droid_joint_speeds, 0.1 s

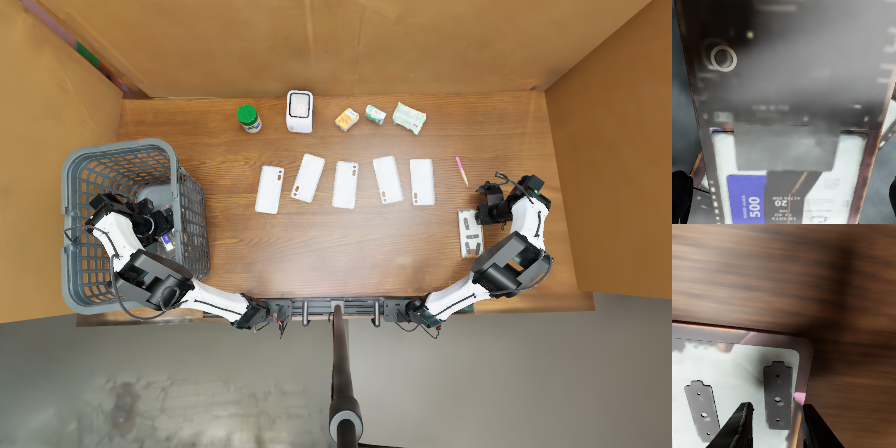R joints -39 123 88 -58 -2 -46, 311 -493 32, 1 3 -100, 12 -99 -2, 24. L joints 51 122 96 -65 0 17, 258 560 73, -1 -1 -100, 53 -85 0, 95. Camera 141 1 1019, 15 0 -99, 0 -100 0

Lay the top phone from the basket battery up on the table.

[0.00, 0.00, 0.00, 0.00, 0.00, 0.00, 0.75, 0.01, 0.02, 0.01, 0.00, 0.00, 0.01, 0.00]
